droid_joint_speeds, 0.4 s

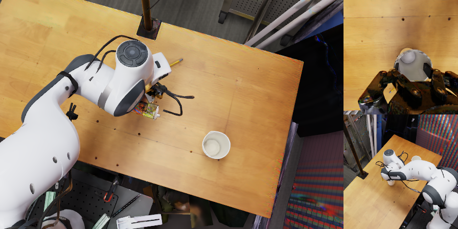R joints -4 6 -5 -126 1 133 -15, 537 -81 104, 0 0 -100, -8 100 0, 58. Camera 321 -256 1063, 19 6 -98, 39 -92 2

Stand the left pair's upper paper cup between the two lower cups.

[0.00, -0.21, 0.00, 0.16, -0.03, -0.37, 0.02, 0.27]
